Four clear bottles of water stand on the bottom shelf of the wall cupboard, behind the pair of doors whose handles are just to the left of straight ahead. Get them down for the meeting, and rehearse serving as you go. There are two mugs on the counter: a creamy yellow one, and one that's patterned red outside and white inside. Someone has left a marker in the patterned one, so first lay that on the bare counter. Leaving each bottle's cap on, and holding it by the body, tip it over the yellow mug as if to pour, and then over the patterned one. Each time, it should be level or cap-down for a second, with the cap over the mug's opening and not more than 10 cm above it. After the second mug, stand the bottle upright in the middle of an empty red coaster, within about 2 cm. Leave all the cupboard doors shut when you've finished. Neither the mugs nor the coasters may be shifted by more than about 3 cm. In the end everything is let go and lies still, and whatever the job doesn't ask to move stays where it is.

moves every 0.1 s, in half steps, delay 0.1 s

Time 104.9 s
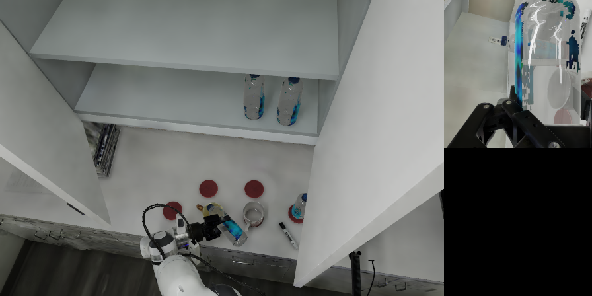C561 R488806338594515531493596473065e476713247

hold
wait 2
R510498502510504508490
R518498505519508513490
R526498509531512521490
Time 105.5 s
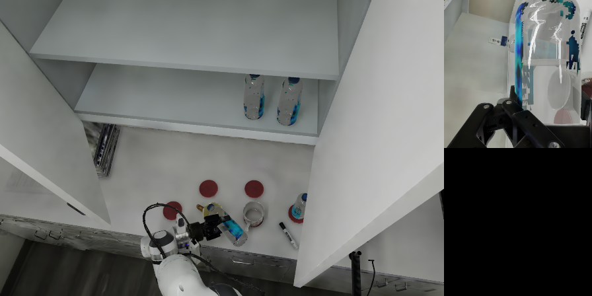C561 R488806338594515531493596474065e476714247

R532500509539514526490
R534502508543516530490
R536502506546516534490
R536502502548518534490
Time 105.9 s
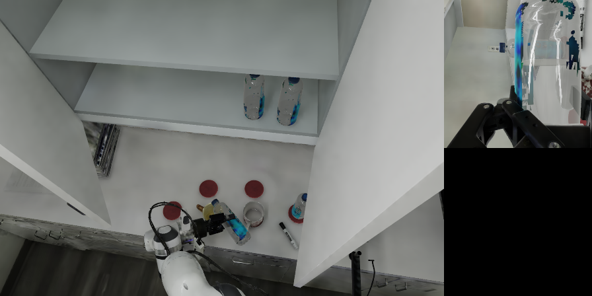C561 R493805340594518528484598491065e478713247

R536502498548518536490
R536502494548520536490
R536504492548520536490
R545506484541524530490
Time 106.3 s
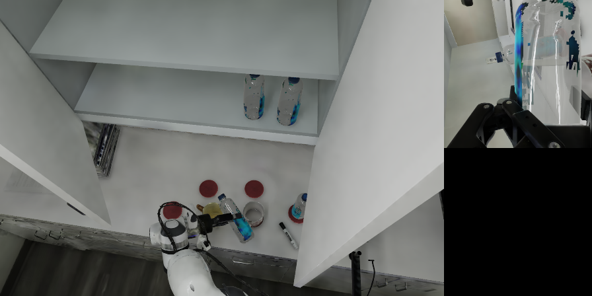C561 R498804343594524525472595515065e481712246

R557508477535528526490
R561514469509526514490
R561520465486522505490
R554522464470518495490
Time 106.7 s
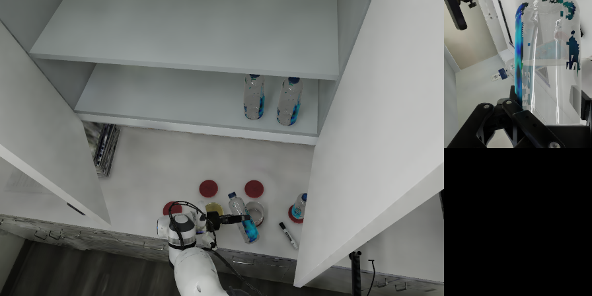C561 R506804342595528517468590530065e483711245

R550522464460516490490
R545524466453514486490
R543526472451512486490
R539524476453512486490
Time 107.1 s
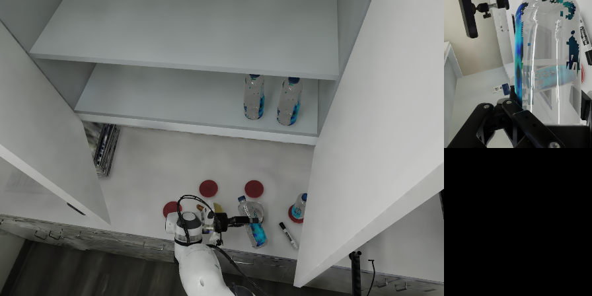C561 R514805337597524506476596514065e484712248

R535522480458512490490
R529518483464510492490
R519512487476508495490
R515510487480508497490
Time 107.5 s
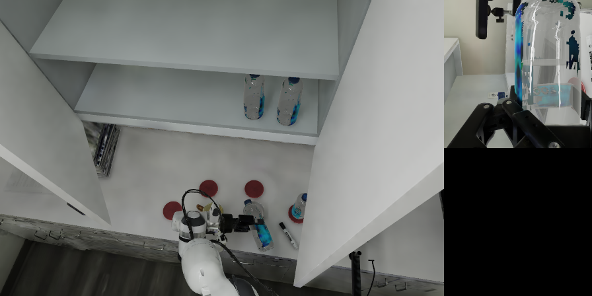C561 R520808335599517499483598495065e483715253

R513508487482506497490
R515508487480506497490
R517508487480506497490
R520508489482506495490
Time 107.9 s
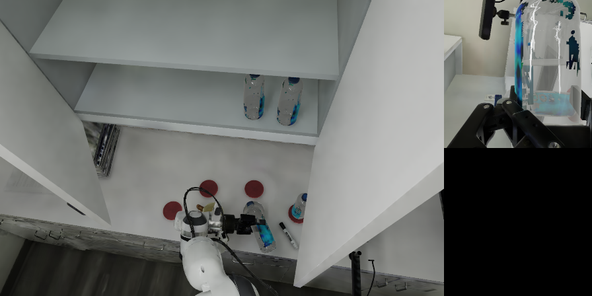C561 R522809334599514496486598486065e482717255

R516508491486506497490
R510506494490504498490
R506504498494504500490
hold
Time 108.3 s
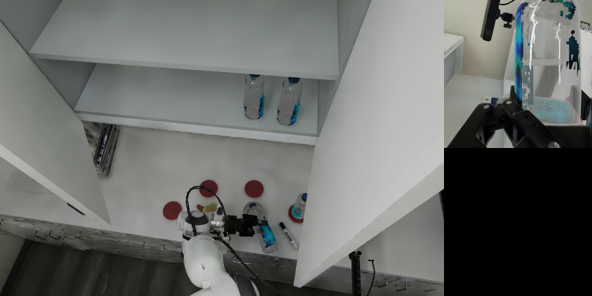C561 R524810333599512494487597479065e482718257

hold
R502500496
R502500496
R500502496
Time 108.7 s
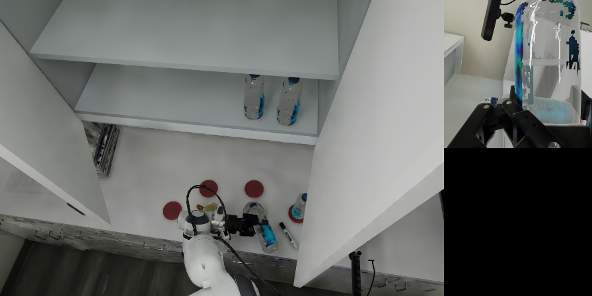C561 R525810333599511493487597478065e482718257

R498502496
R496502496
R494502496
R496500498
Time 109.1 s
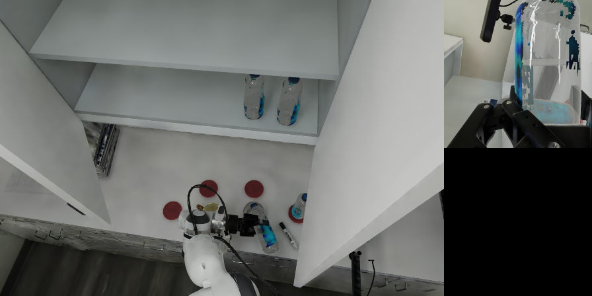C561 R525810333599512492487597478065e482718257

hold
hold
hold
hold
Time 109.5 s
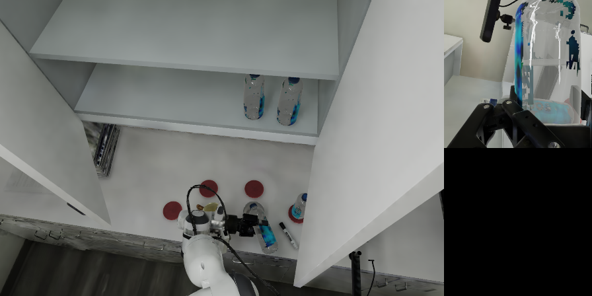C561 R524810332599512492487597478065e482718257

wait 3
R499490518512500499490
R500478536524500499490
R501466560540502498490
R501460576550502498490
R502458586556502496490
R502460592558502495490
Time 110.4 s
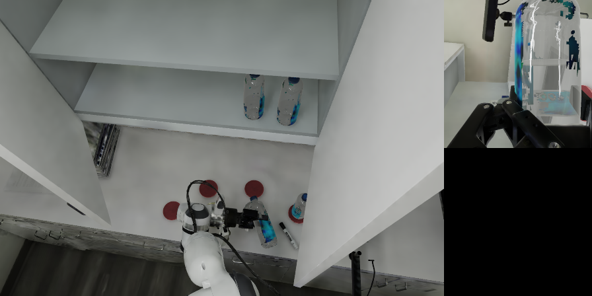C561 R524805339599514491485599495065e482718258

R500464592558502493490
R500468594558502493490
R500472594558502495490
R500474592558502495490
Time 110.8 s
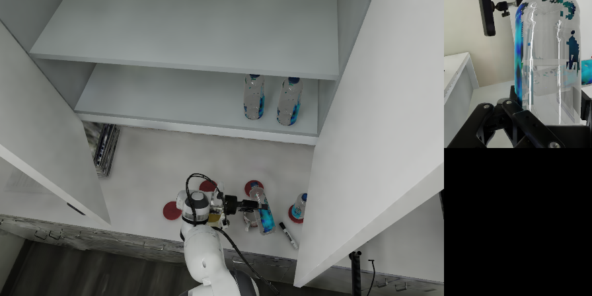C561 R524799350598516492486597522065e482720260

R500480592558502495490
R500484592558502497490
R500492592558502497490
R500498592558502497490
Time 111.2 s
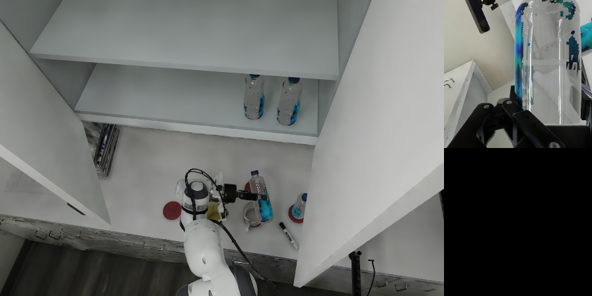C561 R524795360598517493488587547065e481724264

R502508590558504497490
R502514588558504499490
R500522584558504499490
R500526580558506501490
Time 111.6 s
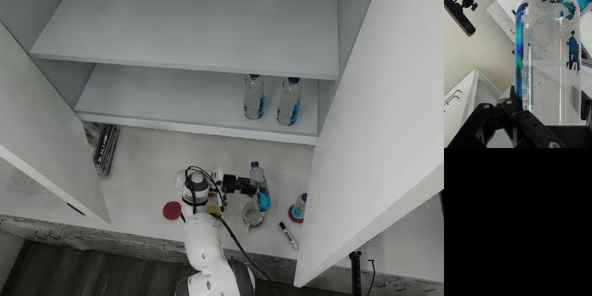C561 R523794370598519494490572569065e479729269

R499532576558506503490
R499538572558508505490
R499546566558510507490
R499554562556512509490
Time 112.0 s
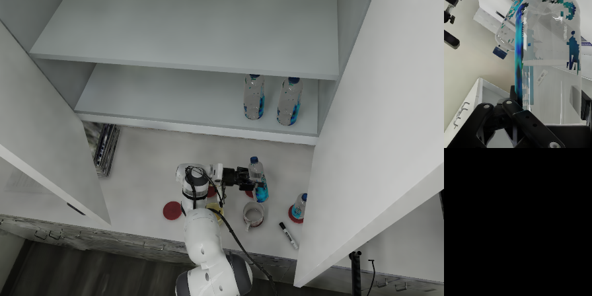C561 R522797379598521496492550586065e478735274

R497562558557512511490
R497566556557512513490
R496576552555514514490
R498584548555516516490
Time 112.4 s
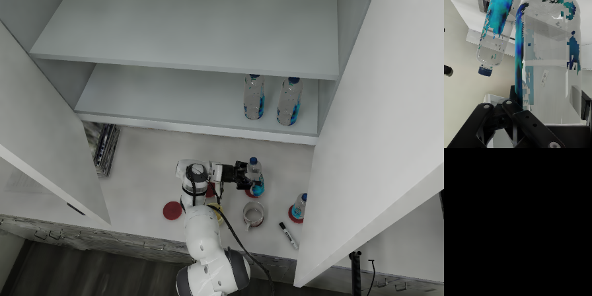C561 R520803385596526497496526597065e477742278

R502586540545516512490
R505582532533512511490
R507574526524510507490
R509564522518508507490
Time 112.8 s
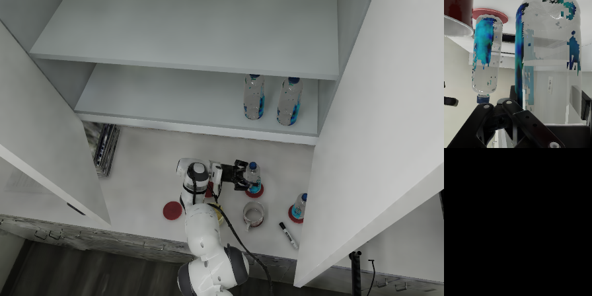C561 R518813388595531496502507600065e476749282

R511548520514506505490
R513540517510504506490
R515536513508504504490
R515536511506502504490
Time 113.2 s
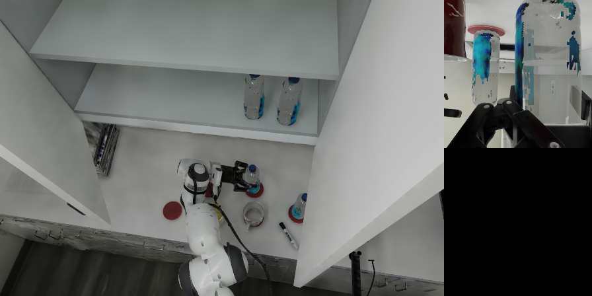C561 R517819390594532495505503600065e476754284

R514536509506502504490
R514536509506502504490
R516536509506502504490
R516530509506502504490
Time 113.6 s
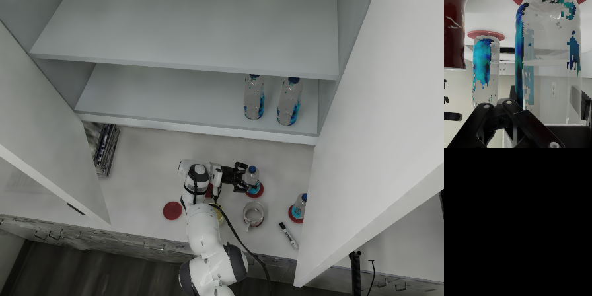C561 R517822390594532494505502600065e475756284

R516526509506502504490
R516522509506502504490
R514518509504502504490
R514516509504502504490
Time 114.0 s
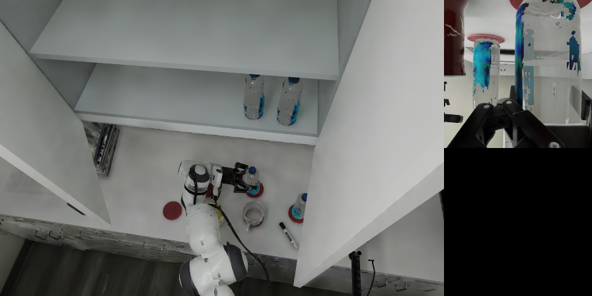C561 R517823390594532494506502600065e475757285

R514516507504502504490
R514516507
R510512506
R504508504
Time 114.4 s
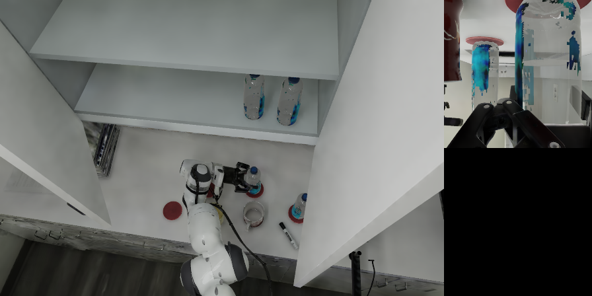C561 R519825390594533494507501600065e476758285

hold
R494502500
R494502500
R494502500
R496502498
R496502498
R496502498
R496502498
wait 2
R498502498500500500523
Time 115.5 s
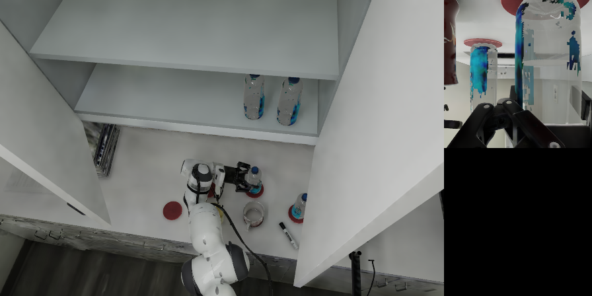C561 R520825391594534494507500600065e477759286

R498502498500500500523
R498502498500500500523
R502500498500500500517
R508496498500500498508
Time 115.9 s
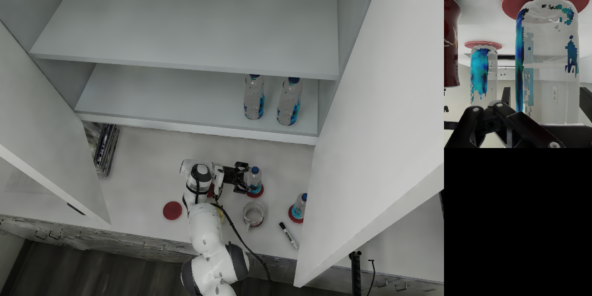C561 R518826391594535494506500600084e476759286

R510496498
R510496498
R510496498
R508496498
R506496498
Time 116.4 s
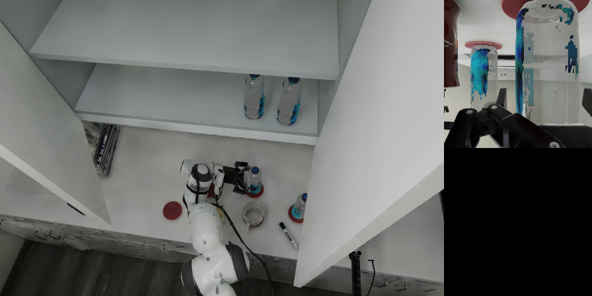C561 R519826391594535494506500600088e477759286

hold
hold
R470490501
R440482505500496500500
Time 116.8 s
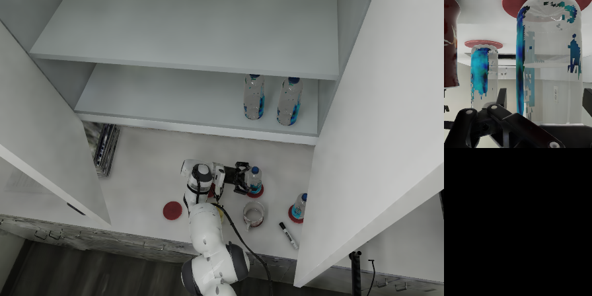C561 R520826391594534494507500600088e476759286

R442482505
R416458504500496500500
R400438500498496502500
R392406501496492504500
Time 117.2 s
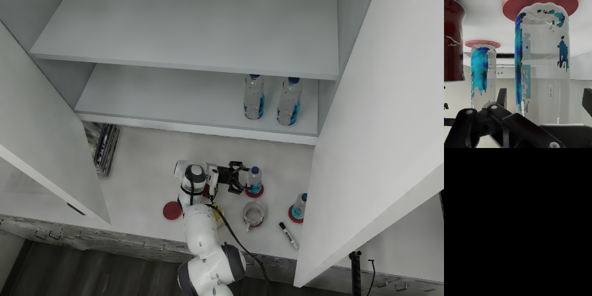C561 R511823392594534497504499600088e473758284

R390382499494486506500
R412360492490482510500
R433346487488478511500
R461340476486474511500
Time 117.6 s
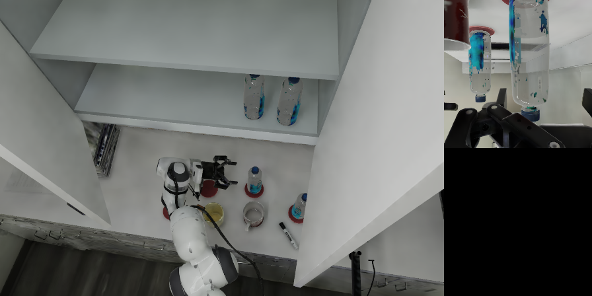C561 R496807393594535505496498600088e469752280

R479340469486470511500
R488342464486464509500
R492342460488460509500
R494344452488458507500
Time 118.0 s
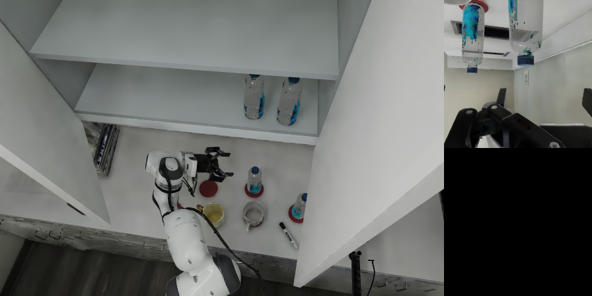C561 R492783392590540515484500599088e471735270

R496346448490456504500
R498348446490454502500
R498348446492454502500
R500348448494454500500
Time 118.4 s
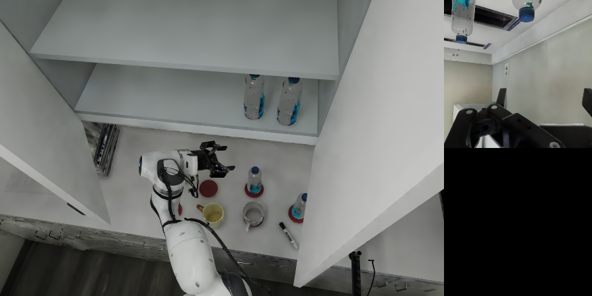C561 R492759387585544530465502594088e479718255

R502346450496454498500
R506344464498454496500
R511344475500454496500
R518344495502454494500
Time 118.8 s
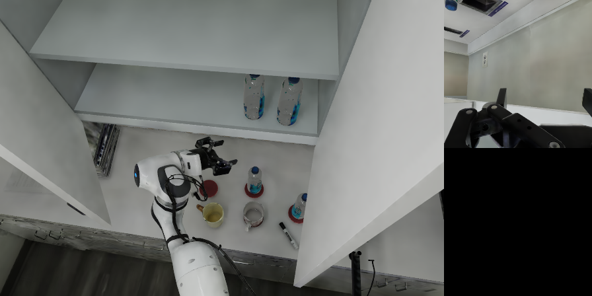C561 R492735381576545547447501585088e487708239

R524342509504454492500
R527342525506454490500
R529344533508456490500
R532344539510456490500
